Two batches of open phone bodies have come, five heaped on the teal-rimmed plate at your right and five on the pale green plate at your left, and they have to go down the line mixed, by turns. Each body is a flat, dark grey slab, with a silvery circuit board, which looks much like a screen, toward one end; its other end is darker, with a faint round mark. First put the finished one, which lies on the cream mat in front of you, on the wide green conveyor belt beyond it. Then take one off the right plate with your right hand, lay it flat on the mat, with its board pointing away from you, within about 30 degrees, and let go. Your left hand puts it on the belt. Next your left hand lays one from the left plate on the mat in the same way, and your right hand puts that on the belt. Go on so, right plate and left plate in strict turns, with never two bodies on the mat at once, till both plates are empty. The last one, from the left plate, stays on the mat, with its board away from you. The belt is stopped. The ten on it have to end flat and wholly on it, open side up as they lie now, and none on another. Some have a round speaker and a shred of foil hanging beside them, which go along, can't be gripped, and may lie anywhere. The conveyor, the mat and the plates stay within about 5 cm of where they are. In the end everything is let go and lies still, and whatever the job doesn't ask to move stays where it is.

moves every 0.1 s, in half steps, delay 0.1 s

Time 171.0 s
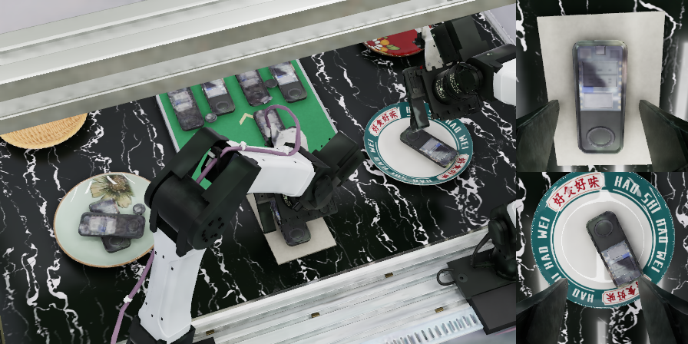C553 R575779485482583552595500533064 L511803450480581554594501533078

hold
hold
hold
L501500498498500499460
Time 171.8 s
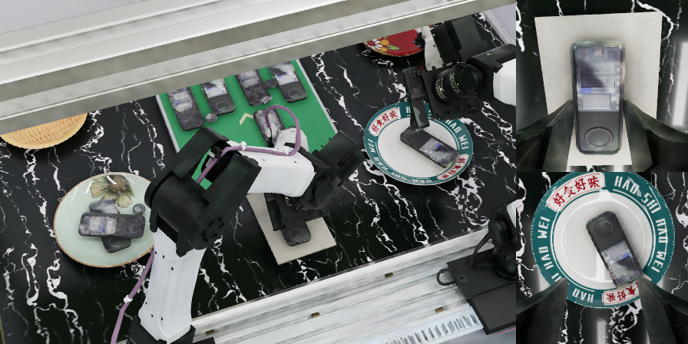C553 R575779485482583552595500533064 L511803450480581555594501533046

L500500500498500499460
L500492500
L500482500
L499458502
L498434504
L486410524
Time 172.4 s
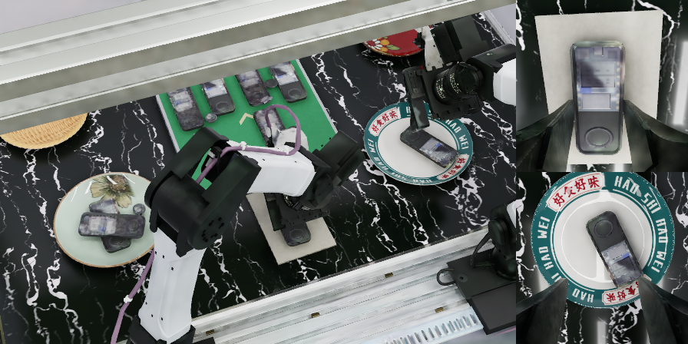C553 R575779485482583552595500533064 L511802449479583552594503533046

L476390548
L454388587508500497490
L431396615507500499490
L420422628505502503490
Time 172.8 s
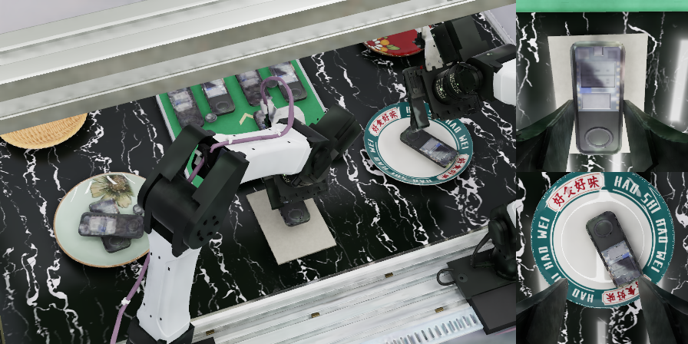C553 R575779485482583552595500533064 L508791459480583553593500536046

L419446630503506504490
L430482617499510506490
L436508605496512507490
L450516591500512504490
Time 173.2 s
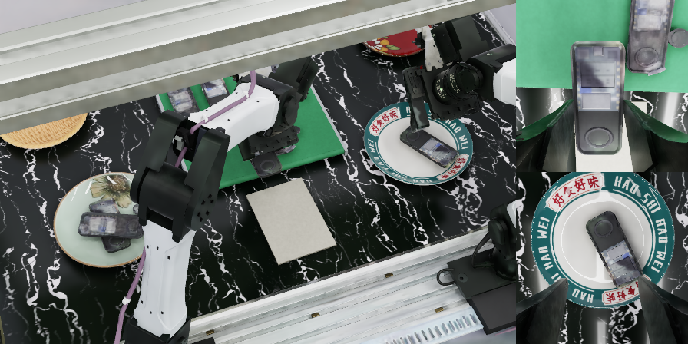C553 R575779485482583552595500533064 L495787476478583551593501538046

L462508589506510501490
L474502579512508499490
L482502572512508499490
L487506556512506499490
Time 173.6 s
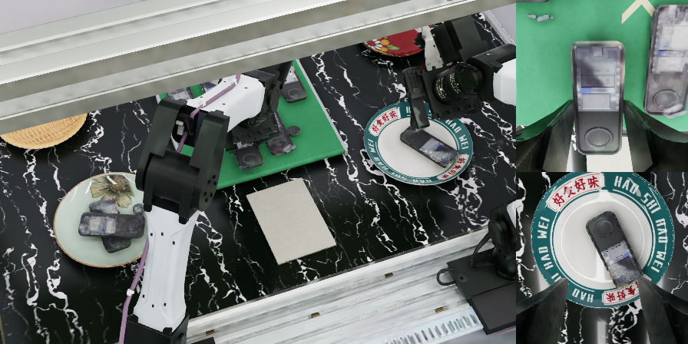C553 R575779485482583552595500533064 L490793484479584549593503536046

L492510547512506499490
L496506540512504499490
L496504536512504499490
L492504530511502501490
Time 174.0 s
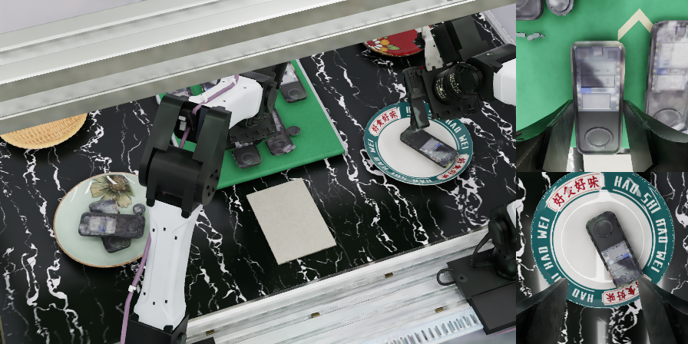C553 R575779485482583552595500533064 L490796488480584551594501534046

L490504524509502500490
L488502519508500502490
L486502515506500501490
L485500513
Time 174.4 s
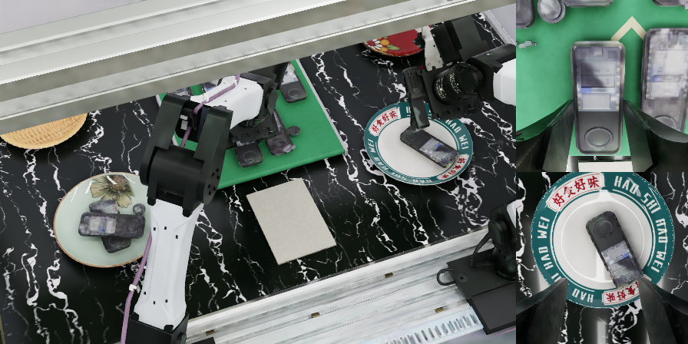C553 R575779485482583552595500533064 L491797489481583553594500534046

L485500513
L485500513
L487498513
L487498512
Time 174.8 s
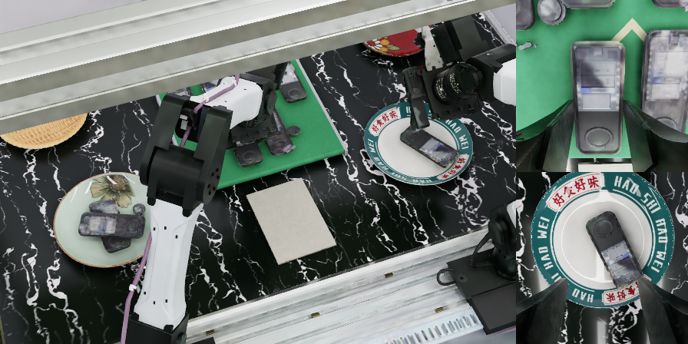C553 R575779485482583552595500533064 L490797490481582553594500534046

L492498507
L496500503
hold
hold
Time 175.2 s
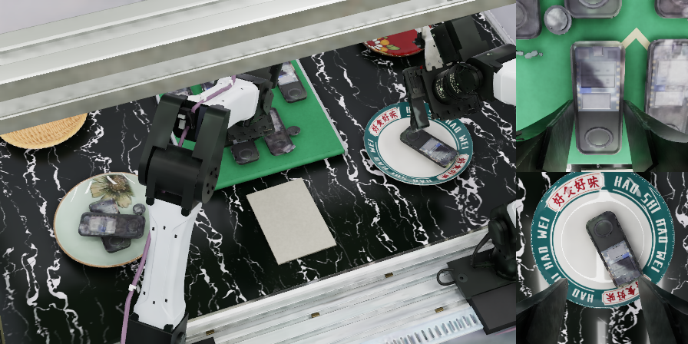C553 R575779485482583552595500533064 L489797490481582554594500533046

hold
hold
L500498500499500502523
L500498500499500502523
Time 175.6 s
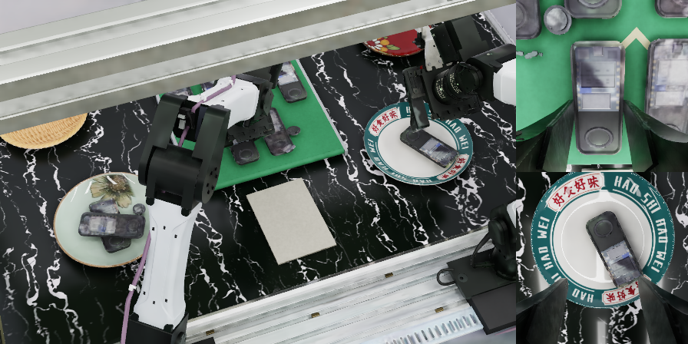C553 R575779485482583552595500533064 L489797490481582554594500533046

L500494500499500502522
L500490500
L500476500
L500460500
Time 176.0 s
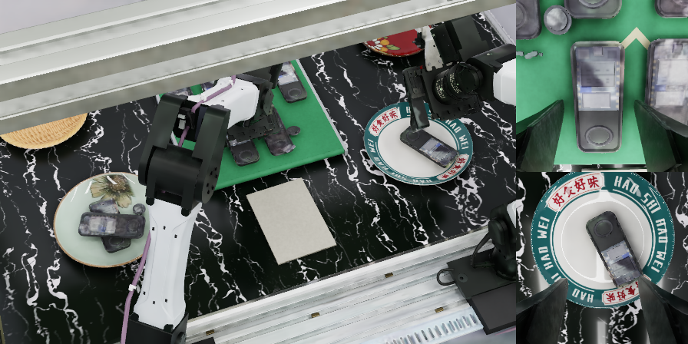C553 R575779485482583552595500533064 L489797490481582554594500533068

L492438494497496501500
L485418490498490499500
L458418468492474494500
L431420445485458490500
